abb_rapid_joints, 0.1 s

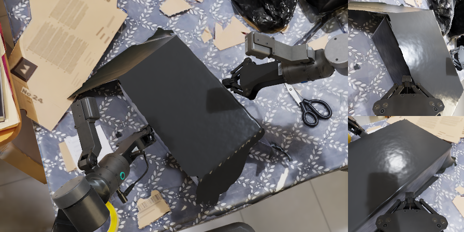R joints 34 51 -38 -84 27 20 58, 481 -179 102, 28 75 -60, 94 -35 0, 0. L joints -7 20 24 -117 -93 44 50, 430 16 109, 55 -55 -63, -12 -80 59, 0. Camera 165 40 959, 31 -10 -95, -30 -95 0
T_ROB_R: MoveAbsJ [34.4,50.7,-38.3,-83.6,27.2,19.8,57.8], vmax, fine, tool0;
T_ROB_R: g_MoveTo 0.0;
T_ROB_L: MoveAbsJ [-7.1,20.2,24.0,-117.4,-92.9,44.3,50.4], vmax, fine, tool0;
T_ROB_L: g_MoveTo 0.0;

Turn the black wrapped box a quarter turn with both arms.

T_ROB_R: MoveAbsJ [35.4,48.5,-38.7,-83.2,27.3,20.5,57.5], vmax, fine, tool0;
T_ROB_L: MoveAbsJ [-4.7,20.1,24.8,-120.6,-92.7,43.7,50.1], vmax, fine, tool0;
